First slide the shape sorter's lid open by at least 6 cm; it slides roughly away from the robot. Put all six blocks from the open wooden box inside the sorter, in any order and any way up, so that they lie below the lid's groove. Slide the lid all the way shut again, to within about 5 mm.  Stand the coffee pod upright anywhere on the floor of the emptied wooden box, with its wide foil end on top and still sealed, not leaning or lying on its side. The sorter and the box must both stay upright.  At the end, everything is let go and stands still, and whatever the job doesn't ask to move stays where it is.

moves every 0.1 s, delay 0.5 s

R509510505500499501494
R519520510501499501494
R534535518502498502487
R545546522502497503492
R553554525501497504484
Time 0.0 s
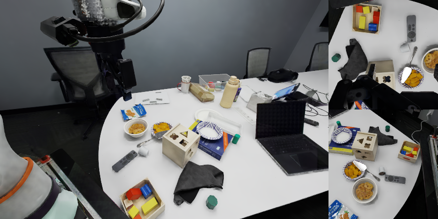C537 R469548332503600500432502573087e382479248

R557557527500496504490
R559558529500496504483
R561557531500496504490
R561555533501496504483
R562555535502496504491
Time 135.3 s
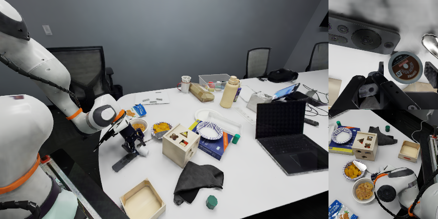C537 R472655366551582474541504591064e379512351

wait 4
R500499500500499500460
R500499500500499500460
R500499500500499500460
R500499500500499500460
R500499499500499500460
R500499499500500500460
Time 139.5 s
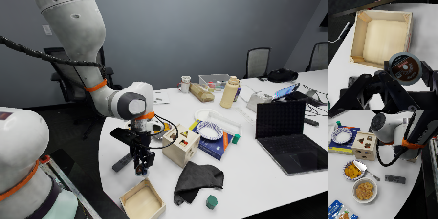C537 R478631321496587450426531559049e428472326

R508511474491481514490e517517521
R509510485493488508490
R511507492494493503490
R514503496496496500490
R514501497497498499490
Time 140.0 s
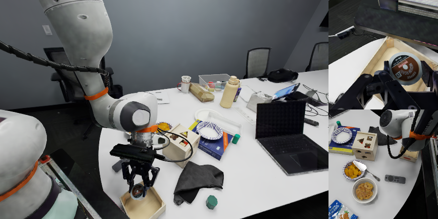C537 R478630300492579440403509524049e433472324

R514500498498499498490
R513499498
R511499498
R507500498
R503500499
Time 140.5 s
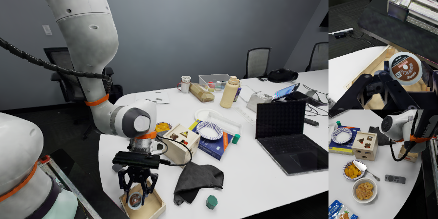C537 R477633296492575435401499511049e436475328

hold
hold
hold
hold
hold
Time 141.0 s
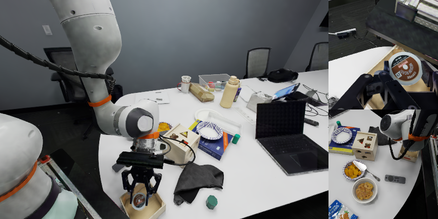C537 R480633295493575434401500510049e437476328

hold
hold
hold
hold
hold
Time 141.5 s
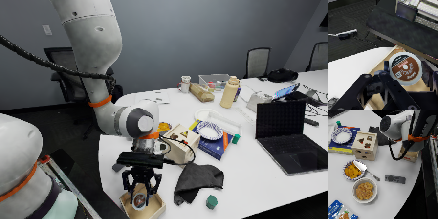C537 R480633295494575434401501511049e437477330

R500510500
R500521500
R501531500
R503539500
R504537499
R505533498
R504528499
R503525500
R502523501
R501522501502502500490
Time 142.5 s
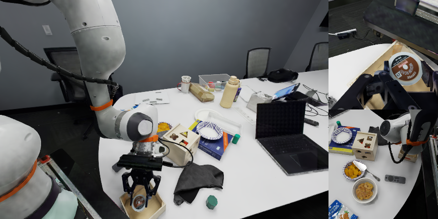C537 R479638296494574433400501510049e439481334

R501518501502502500490
R501514502502502500490
R501511502503502500515
R500509502503502500515
R500508502503502500515
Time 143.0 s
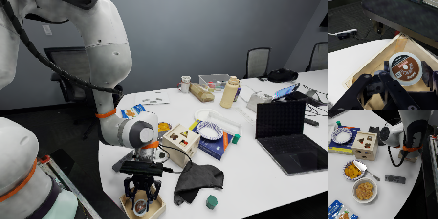C537 R480646295494573432400501509049e442489341

R500508502503502500509
R500506501
R500504500
R501502499
R501501500
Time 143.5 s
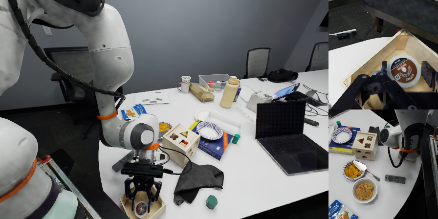C537 R480648295494573432400501510060e444491343

hold
hold
hold
hold
hold
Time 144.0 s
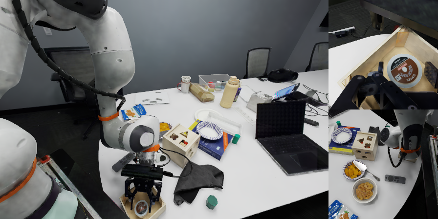C537 R480650295493574433401501512064e445492343

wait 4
R499492502
R498485505
R498476508
R498467511
R498456514
R497448517
R497443522500500500510
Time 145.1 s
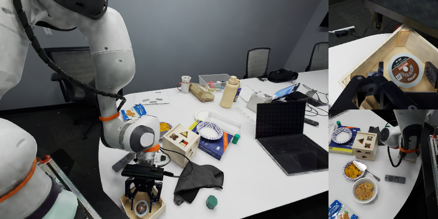C537 R480650295493574434401500511064e444492343

R497440526500499501510
R497442528500499501518
R499445529500500500509
R501455523499500499512
R502465516
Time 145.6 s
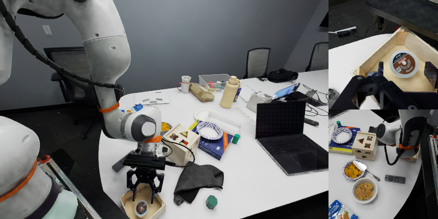C537 R482641301493574434401501512065e440484338

R502476506498500498500
R501484499497500497500
R501489495497500497500
R501490495496500497500
R501491495497500497500
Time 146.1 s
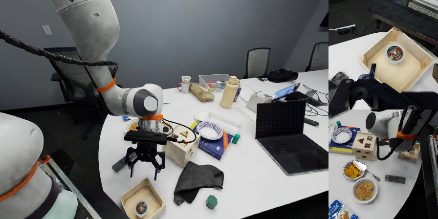C537 R482625312491576435401498511086e434473325

R501491495497500497500
R500492497498500498500
R499494498
R499497499
hold
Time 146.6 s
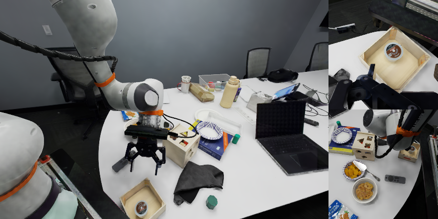C537 R482622314491576435401498511087e433471321

hold
hold
hold
hold
hold
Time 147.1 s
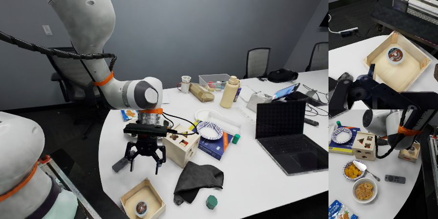C537 R483619313493575434401501511087e433470320

hold
hold
hold
hold
hold
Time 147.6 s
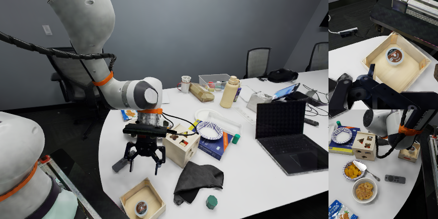C537 R482619312493574434401501512087e433470320

hold
hold
hold
hold
hold
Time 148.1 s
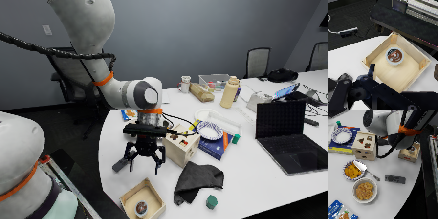C537 R482619312493574434401501512087e433470320

hold
hold
hold
hold
hold
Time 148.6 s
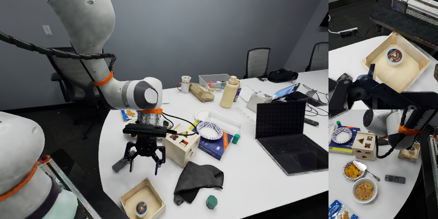C537 R482619312493574434401501512087e433470320

done
